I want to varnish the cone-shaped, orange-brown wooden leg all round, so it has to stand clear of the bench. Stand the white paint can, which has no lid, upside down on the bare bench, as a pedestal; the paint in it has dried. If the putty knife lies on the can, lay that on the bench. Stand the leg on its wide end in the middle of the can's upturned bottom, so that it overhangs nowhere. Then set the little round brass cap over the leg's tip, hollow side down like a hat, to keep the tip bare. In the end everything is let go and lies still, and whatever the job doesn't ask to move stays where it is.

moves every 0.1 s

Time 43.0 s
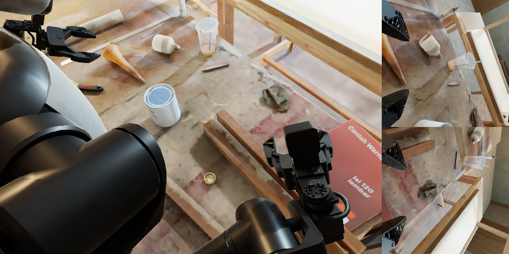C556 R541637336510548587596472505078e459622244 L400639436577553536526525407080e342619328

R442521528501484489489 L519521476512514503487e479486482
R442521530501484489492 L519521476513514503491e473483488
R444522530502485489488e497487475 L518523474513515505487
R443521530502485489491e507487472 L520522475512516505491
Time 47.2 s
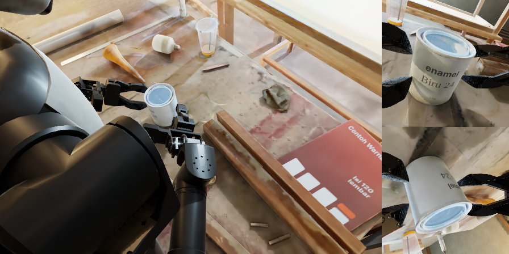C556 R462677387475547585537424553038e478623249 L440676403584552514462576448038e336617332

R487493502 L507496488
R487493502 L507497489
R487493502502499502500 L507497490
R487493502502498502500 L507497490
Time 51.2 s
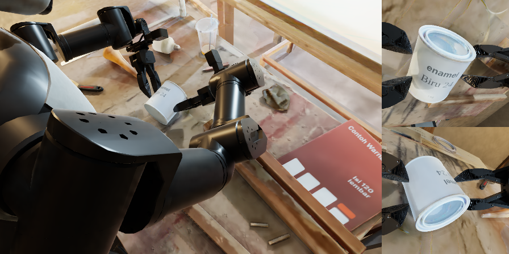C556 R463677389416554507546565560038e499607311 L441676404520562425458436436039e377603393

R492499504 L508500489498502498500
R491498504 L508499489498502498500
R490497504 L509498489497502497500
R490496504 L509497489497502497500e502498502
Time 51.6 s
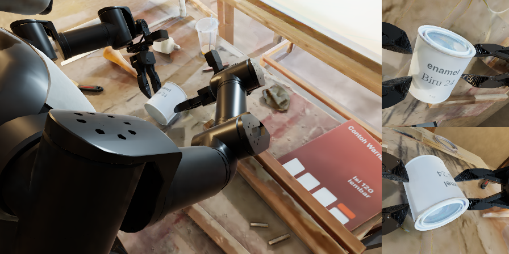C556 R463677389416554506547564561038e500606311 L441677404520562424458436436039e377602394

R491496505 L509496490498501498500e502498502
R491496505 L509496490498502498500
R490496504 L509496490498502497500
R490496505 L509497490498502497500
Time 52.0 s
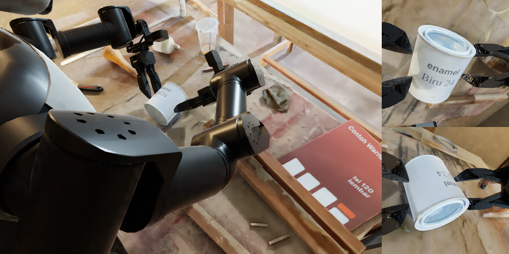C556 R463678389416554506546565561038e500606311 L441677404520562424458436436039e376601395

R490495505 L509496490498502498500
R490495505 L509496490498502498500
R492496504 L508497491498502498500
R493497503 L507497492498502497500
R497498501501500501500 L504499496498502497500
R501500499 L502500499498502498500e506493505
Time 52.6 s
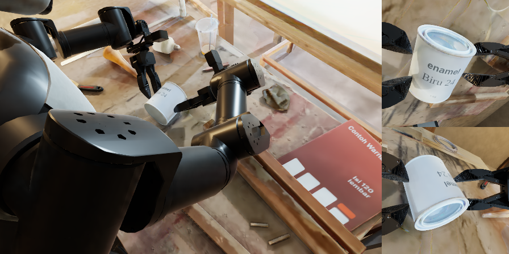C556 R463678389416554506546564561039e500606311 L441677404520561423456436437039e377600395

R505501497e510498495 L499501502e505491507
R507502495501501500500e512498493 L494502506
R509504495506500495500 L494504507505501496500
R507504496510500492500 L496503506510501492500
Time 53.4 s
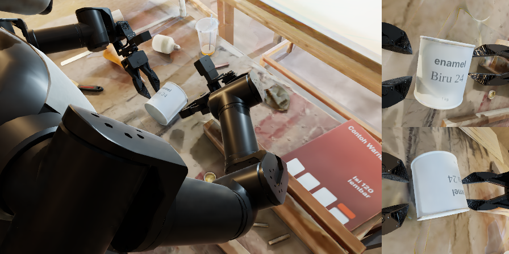C556 R468679388433568529559525577038e508613288 L440679408538576448442476422038e352596393

R497499497522499484500 L497499497520501484500
R497500496521499485500 L497499496520501484500
R498501496521500485500 L497499497521501485500
R497502495521500484500 L497500496521501485500
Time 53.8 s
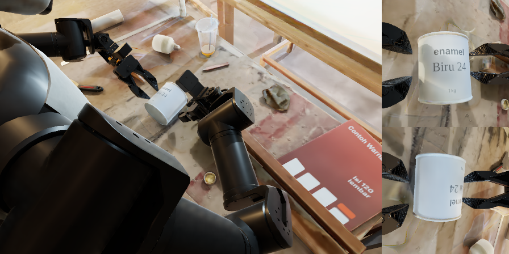C556 R469678390450568553560483578038e508616271 L441679409557578474441516421038e335591388

R495502494520499484500 L498500496521501484500
R495502495520499485500 L496501496520501484500
R496502495520499485500 L496501496520501485500
R496504494520499484500 L497501496520500485500
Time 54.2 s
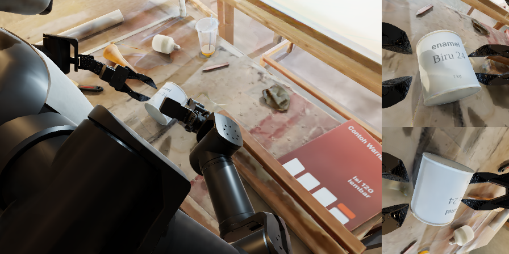C556 R469677390466558574551445566038e506616260 L441678410575566498450555433038e327586384

R495503495519499485500e489503481 L498501494518501486500e489504485
R495504495517499487500e488504485 L498503493517501487500e493510484
R496505497510500492500 L501501496512499490500
R495504500505500495500 L502502494505500495500
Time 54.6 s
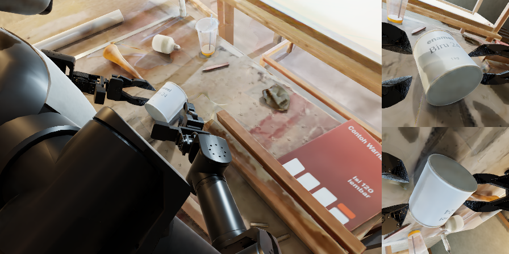C556 R468678389474546585539424552038e503617254 L441678409585552510460575448038e324588379

R494501503503500498500 L505500495502500498500
R493502502 L505501495
R494501502 L505500494
R495501502 L504500495
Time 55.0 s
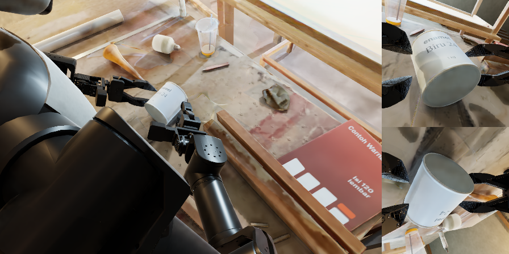C556 R466678390475544586539423551038e502617255 L442678408585551511461576449038e324589378

R496501501 L504499495
R496500502 L505499495
R495499502 L505499493
R493498502 L505498493
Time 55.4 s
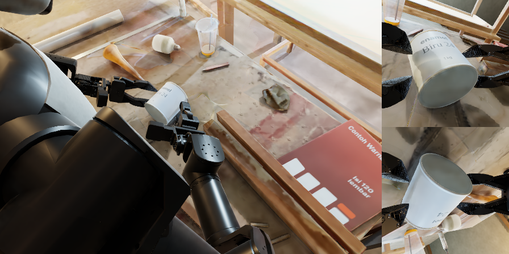C556 R465678391475545586539423551038e501618256 L443678407585551511461576449038e324590378

R492497503 L505497492
R489496502 L506496490
R488495501 L506495489
R487495501 L506495489
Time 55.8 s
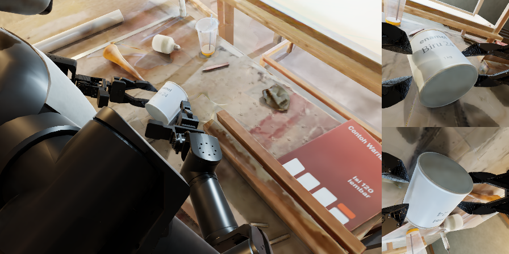C556 R466678391477546586538423551038e501618256 L443678407584552513461576449038e324589378

R487495501 L506496489
R486495501 L506496490
R486495501 L506496490
R486495501 L506496490
R486495501501498502500 L506496490
R486495500501498502500 L506496489
R486495500501498502500 L506496489
R486495501501498502500 L506496490
R486493501500498502500 L506494489
R486492501500498503500 L506493489498502499500
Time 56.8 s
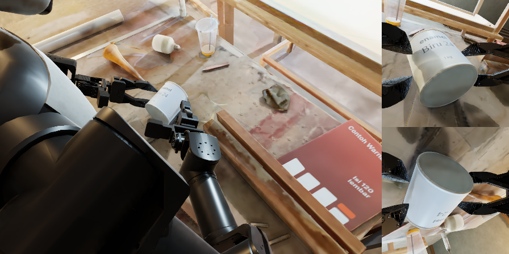C556 R466678391478547586539424552038e501618256 L443677406584552513460576449038e324589378

R486487501499498504500 L507488489496502500500
R486482502498498505500 L508483489494501501500
R487477503495498508500 L509479490491502503500
R487476503491498511500 L509478489488502505500
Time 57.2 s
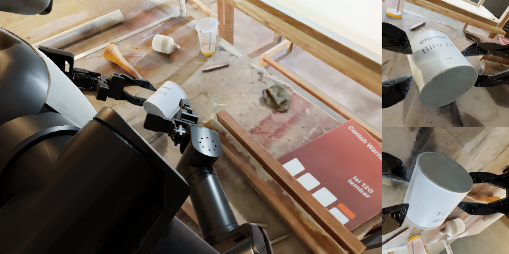C556 R465676390474554580544433560038e501618257 L442675405579560507455567441038e323585380

R489473505489498513500 L511475491486502507500
R489472505487498515500 L510475491483502509500
R489473507486499515500 L511476493482501510500
R490475508486499515500 L511478493482501510500
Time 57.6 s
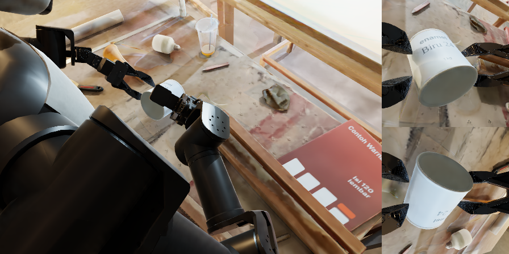C556 R464671389462566565555460573038e502618263 L441670405566574491445540427038e325583384

R490479508486499515500 L512482493482501509500
R491483507486499515500e494504529 L513486492482501509500
R491487507486499516500e494503531 L512490492481501510500
R491489507485500516500 L512491491480501510500
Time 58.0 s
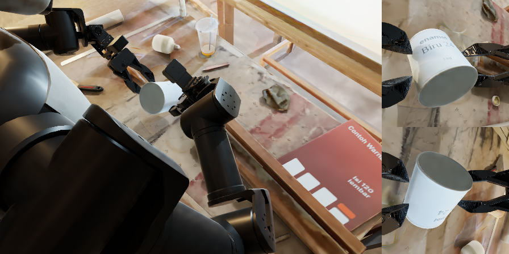C556 R463669389448571547561492579038e502619274 L441667405551581470441508420038e334588388

R492490507485499515500 L513493491480501510500e534524508
R492491507485499515500 L513495491481501510500e538523508
R492493507485499515500 L513497490481501510500
R491494507485499515500 L512498490480501510500
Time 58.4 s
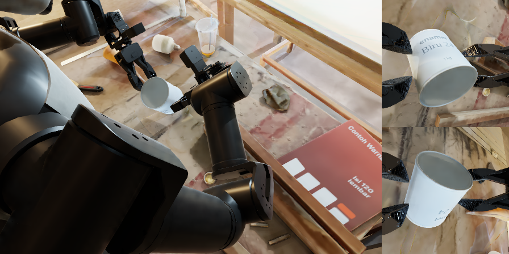C556 R463669389434569529560526576038e502616288 L441667404536578449444474421038e348595392

R491497507485499515500 L511501489480501510500
R491498507485499515500 L511503489481501510500
R491500506486500514500 L511505488482502510500
R491500507487500513500 L511505489482502509500
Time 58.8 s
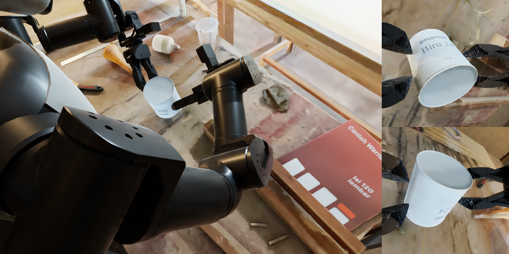C556 R463672388421560513553554565038e502611300 L441670404524568431452446430038e364598396

R491501506490499511500e499483530 L511505489486502506500
R491502507494499507500e500484525 L511505489490502504500
R492501506498498504500 L511503489494502501500e519495504
R490500506501498503500 L511502489496502498500e511494505
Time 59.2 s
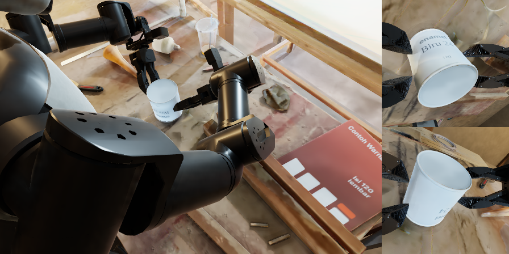C556 R463675388417555508548564559038e502607308 L441674404519563425457436436038e375597398

R489497506502499503500 L509499490497502498500
R489497506 L509499490497502498500
R490496506 L511497490497502497500
R490495506e503495504 L510496490497502497500
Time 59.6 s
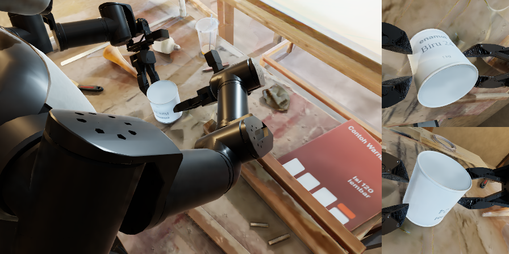C556 R463677388417555508548565559038e502606309 L440676404518563424457436437038e376596398

R490494506e503495504 L510495490498502497500e503496503
R492493505 L512494489498502497500e503496503
R490492506502499502500 L510493490498502497500
R490492506 L511493490497502497500
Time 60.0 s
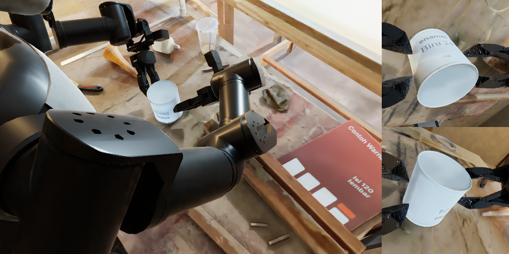C556 R463677388417555508548565559038e503605310 L440676404518563424457436436038e376595399

R490492506 L511493490497502497500
R490493505 L511494489497502497500
R490493505 L511494489497502497500
R490493505 L511494489497501497500
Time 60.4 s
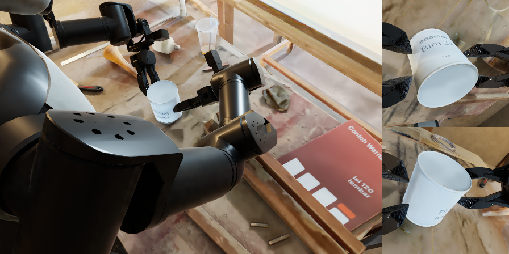C556 R463677388417555508548565559038e503605310 L440676404518563424457436437038e376595399

R490493505502499501500 L511494490498501497500
R490493505502499502500 L511493490498502497500
R490493505503498502500 L511493490497502496500
R490493505502498502500 L511493489497502496500
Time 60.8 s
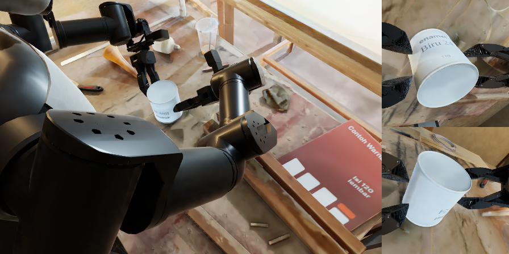C556 R463677389417555508548565559038e503605310 L440676404518563424457436436038e376595399

R490493505 L511493489497501497500
R490493505 L511493490497501497500
R490493506 L511493490498502497500
R490493506502499502500 L511493490498502497500
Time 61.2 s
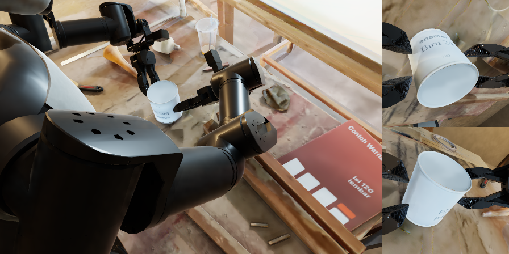C556 R463677388417555507548565559038e503605310 L440676404518563424457436436038e376595399

R491494505502499502500 L510493491497502497500
R492494504503499502500 L509494492497502497500
R496495502 L506495495497502497500
R501496500 L504496498498501497500
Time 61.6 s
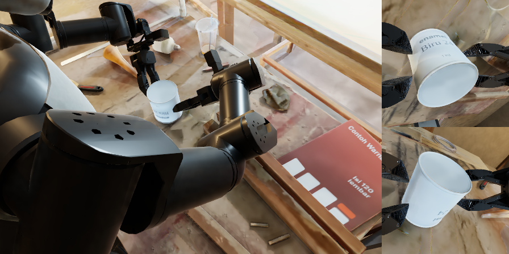C556 R463676388416554507547564561038e503605309 L440676404518562423456436438038e377595399

R506497498 L499497502
R511498495 L494499506e502493505
R516492491e516496490 L489492512e496489508
R518486488e521495485 L482487516
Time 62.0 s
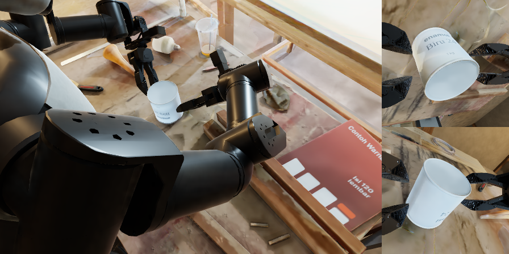C556 R467674386415552508546565561038e508605306 L437673407519560423455435439038e375592401

R522478484 L480476517
R522470482 L479469518501501500500
R522475474505501497500 L476472526506503500505
R520484466508503495500 L476478531511505500505
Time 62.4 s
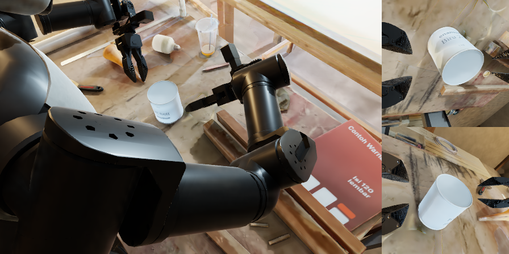C556 R477664377417555511549560563038e517603291 L428663416517565426453439436040e367586404

R517500451511504493507 L474490538517507501513e484476509
R515510445515504491507 L473499543521509502511e486477508
R513517437516505490511 L470504546523510504518
R512518436516505490508e490489404 L472505546524511503513
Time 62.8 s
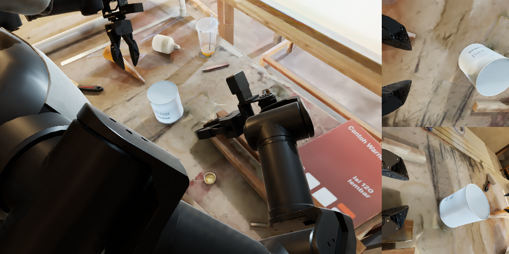C556 R484667356428562531561536571046e521602256 L416663435505585448446459427055e360578406

R513519434515505490511e486478411 L473505546524511503519
R513520435515506490508 L473505546523511503514
R513520436513506491510 L473505545523511503519
R510519440512505492507 L472505545524510503514
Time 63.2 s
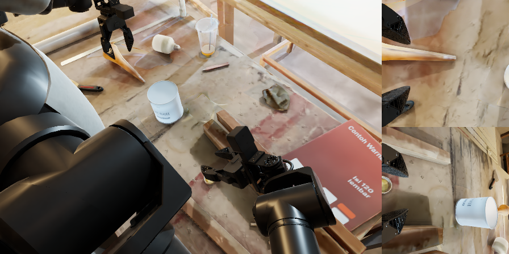C556 R490673333440561553570507571058e517590227 L404666456495598482436483425075e353574406

R508517454507503494506 L475504540521509502517
R505514466503502497500 L478504534518509502512
R504505485502501498500 L484504523513506502510
R502504493 L490504512508504501506
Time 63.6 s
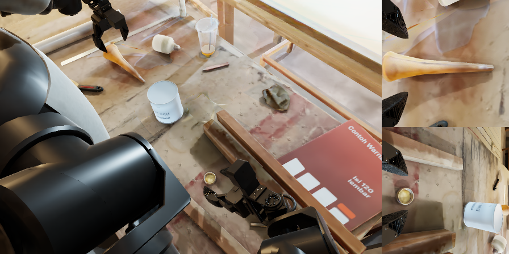C556 R492677322444560557572500570061e516583221 L396667469492599507428499430090e347572404

R502500499e496503498 L497502505503502501500
Re496503498
hold
hold
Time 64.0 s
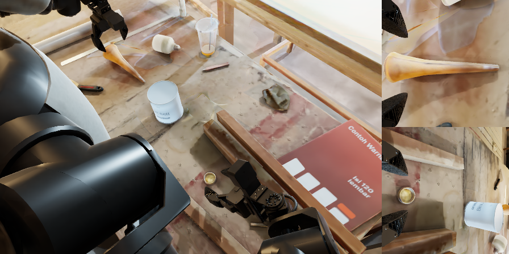C556 R493677322445560557572500570061e515584220 L395667470491599509428500431092e347572404

hold
L501505499
L500509498
L499520496500500500488
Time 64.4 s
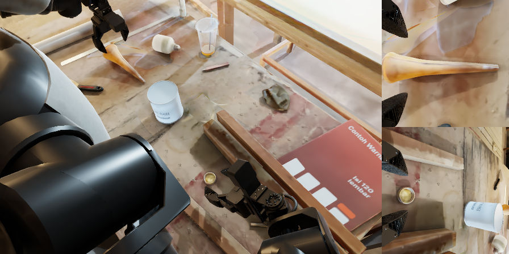C556 R493677322445560557572500570061e515584220 L396670469492599509428500431091e347573404

L499529495500499500488
L497531495500499500479
L497530496500499500484
L497525498499499501482
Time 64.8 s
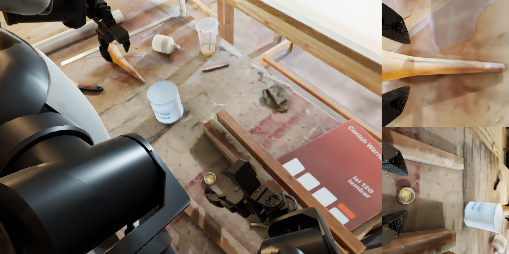C556 R493677322445560557572500570061e515584220 L395681468492599509428500430071e350577404

L498522498499500501488
L499515501500500500489
L498510500500500500494
L499505500500499500460
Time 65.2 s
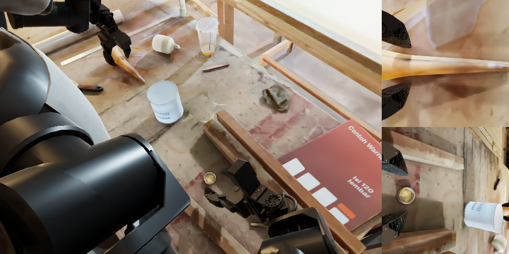C556 R493677322445560557572500570061e515584220 L394686468491599509428500430056e353579404

L500502499500500500460
L500501499500500500460
L500501500500500500460
L500501499500500500460
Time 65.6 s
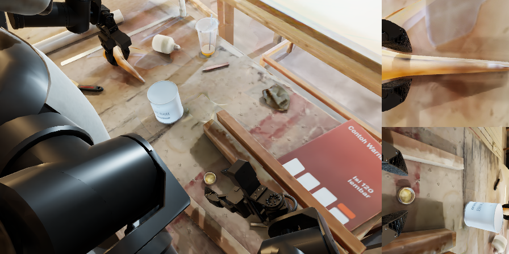C556 R493677322445560557572500570061e515584220 L394687468491599509428500430044e353579404

L500501499500500500460
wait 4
L500496500499500498490
L500491500498500497490
L502477498495499494490
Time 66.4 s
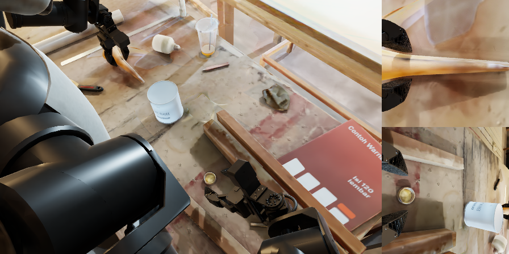C556 R493677322445560557572500570061e515584220 L394685467494600505428499431044e351578404

L504464498493498491490
L509454497490498487490
L513451492488498484490
L517451488487497482490
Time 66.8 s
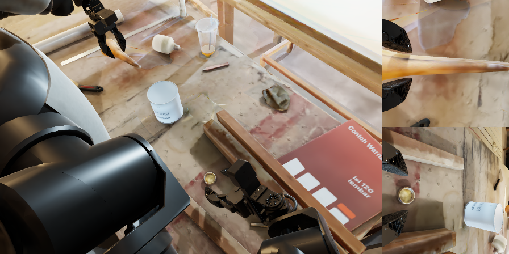C556 R493677322445560557572500570061e515584220 L400668461514598487430501429044e346573403

L518454483486497482490
L520456481485497482490
L520457479485497482490
L523463475485497482490
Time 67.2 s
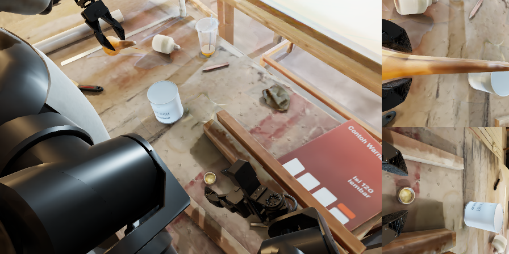C556 R493677322445560557572500570061e515584220 L409651451540585467433503426044e342571402

L526468471485498482490e491507493
L531475464485499482490e491511492
L535478460485498481490
L536482457485498481490
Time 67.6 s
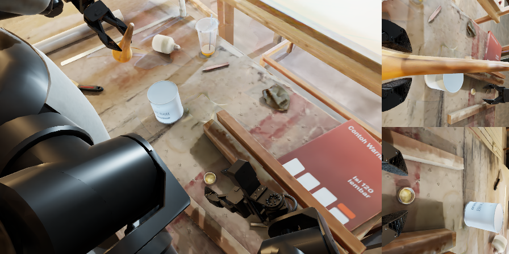C556 R493677322445560557572500570061e515584220 L423641435562561451436503423044e339574399

L535484456485498482490
L536484454484499482490
L536483454484499482490
L537485455485499482490
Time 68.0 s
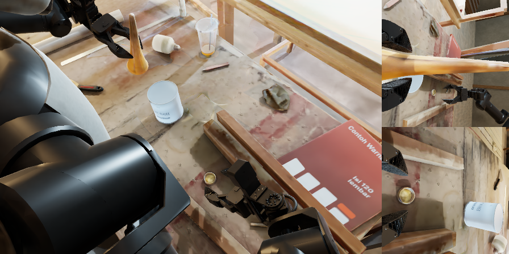C556 R493677322445560557572500570061e515584220 L438634417576530443440502420044e338580396

L536486454485499482490e505528488
L533491458487500485490e507530488
L531492463489499487490
L526495473493499491490
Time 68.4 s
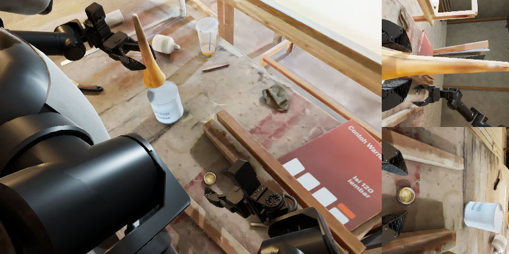C556 R493677322445560557572500570061e515584220 L451632401581505441441500419044e341590392

L519500477496500495490
L513501486498500497490
L508500490
L504499497
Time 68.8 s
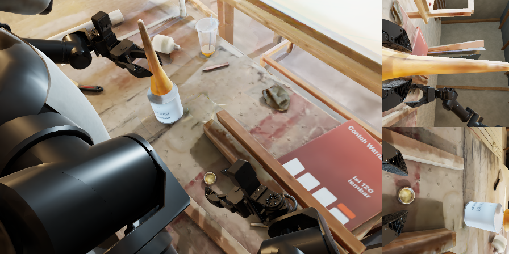C556 R493677322445560557572500570061e515584220 L456633395581501441441499419044e343594391

L502497499
L501497500
L501497500
L501498500
L501498501
L501498500
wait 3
L500501501
L499503500
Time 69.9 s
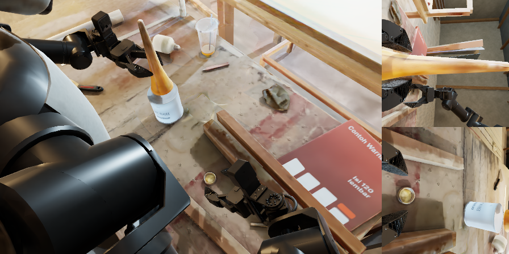C556 R493677322445560557572500570061e515584220 L456632395581500441441500419044e343594391

L498509500
L498513499
L498514498
L498512498
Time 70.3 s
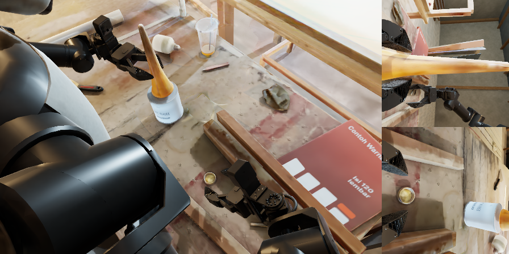C556 R493677322445560557572500570061e515584220 L456636395581500441441500419044e344596390

L499511499
L500509499
L499507498
L499505498
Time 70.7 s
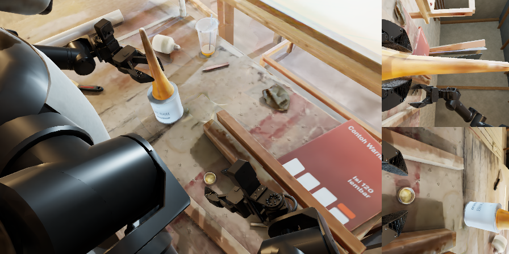C556 R493677322445560557572500570061e515584220 L456639395581500441441500419044e346598389

L499504499
L499503499
L499503499
L499503499
L499503499
L499502499
L500502499
L500502499
L499502499
L499502499
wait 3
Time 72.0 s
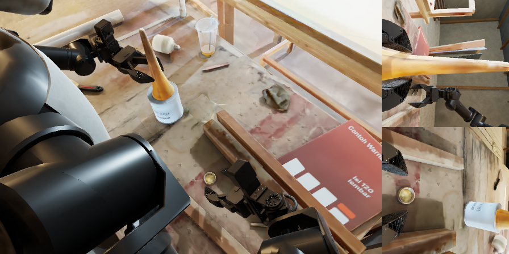C556 R493677322445560557572500570061e515584220 L456639395581500441441500419044e346598389

L500502500500500500522
L500502500500500500522
L500501499500500500519
L500497500500500499509
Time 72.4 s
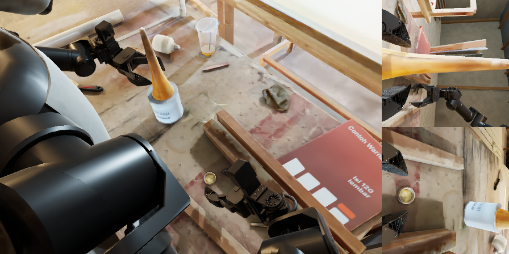C556 R493677322445560557572500570061e515584220 L455640395581500441441499419063e346598389

L500497501
L500498501
L501498502
L501498502
L498499503500500500506
